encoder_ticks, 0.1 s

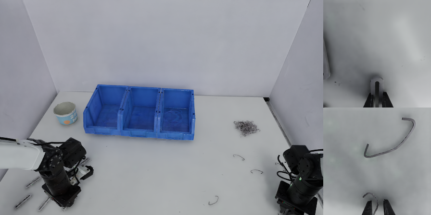R joints 1 83 33 -42 0 35, 188 -398 13, -2 0 -100, -57 -82 1, 16. L joints -27 90 40 -41 0 5, 197 298 13, -1 1 -100, -54 -84 0, 12. Camera -133 0 706, 76 1 -65, 2 -100 2
2054,2992,2428,1576,2050,2448,16,1737,3075,2504,1586,2049,2104,12

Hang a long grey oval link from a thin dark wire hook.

2053,2997,2420,1594,2046,2452,1,1731,3075,2504,1586,2046,2099,8
